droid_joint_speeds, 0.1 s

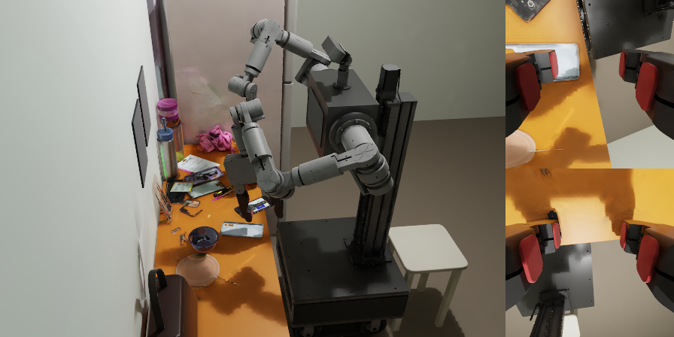R joints 28 97 118 83 -38 48 53, 309 -215 24, -3 -12 -99, -7 -99 12, 106. L joints -151 -104 149 -81 -67 123 17, 302 154 81, -24 5 -97, -94 25 25, 106. Camera 493 1561 1273, -8 -82 -56, -99 10 0

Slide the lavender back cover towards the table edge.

[-0.07, -0.05, 0.13, 0.02, -0.19, 0.04, 0.15, 0.00, 0.00, 0.00, 0.00, 0.00, 0.00, 0.00, 0.00, 0.00]
